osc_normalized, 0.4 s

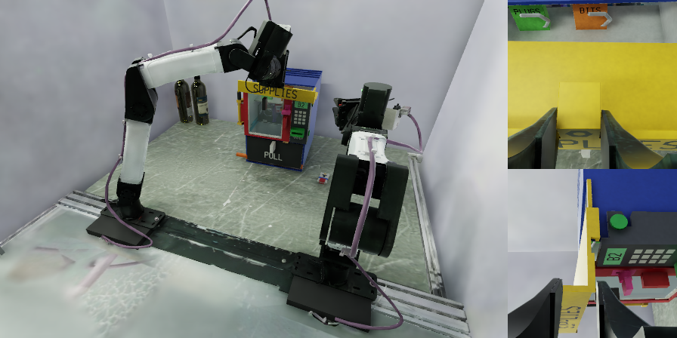R 339 -232 325, 97 25 -6, -5 -7 -100, 18. L 365 -34 366, 97 4 -25, 3 -100 -4, 24. Camera -447 -266 627, 77 29 -58, 35 -94 0

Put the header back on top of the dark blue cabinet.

[0.000, 0.000, 0.000, 0.000, 0.000, 0.000, 0.60, -0.008, 0.027, -0.034, -0.079, 0.002, -0.005, 1.00]
